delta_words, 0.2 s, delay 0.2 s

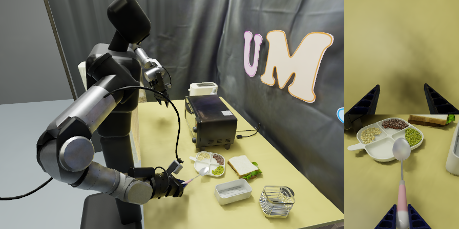R 51 669 544, 65 51 56, 64 3 -77, 17. L -64 611 1201, 21 94 26, 78 0 -63, 60. Camera 728, 0 50 87, 100 1 0

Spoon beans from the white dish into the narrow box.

R right 8 up 17 away 46 tipnear 4 cw 2 tipleft 1 close 17 L right 0 open 1
